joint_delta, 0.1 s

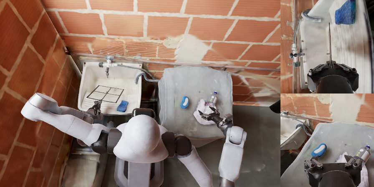R joints -131 51 109 122 52 -35 -54, 296 -453 158, 77 30 -56, 36 -93 -1, 90. L joints 83 39 12 -138 -23 17 -45, 377 338 51, 80 -11 -59, -58 7 -81, 3. Camera -155 10 1220, 46 1 -89, 5 -100 1

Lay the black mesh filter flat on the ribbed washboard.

L558391640560659505307497
